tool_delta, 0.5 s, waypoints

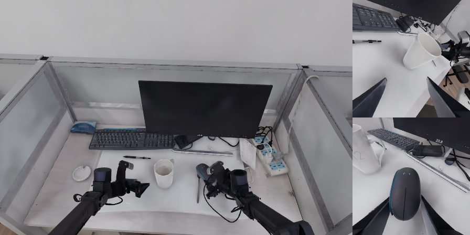R 152 892 511, -52 52 68, 78 -4 63, 58. L -151 866 472, 70 50 51, 72 -51 -48, 87. Camera 1009, 0 71 71, 100 0 0

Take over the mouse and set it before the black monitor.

R499574522502500504459 L505500521476511537501
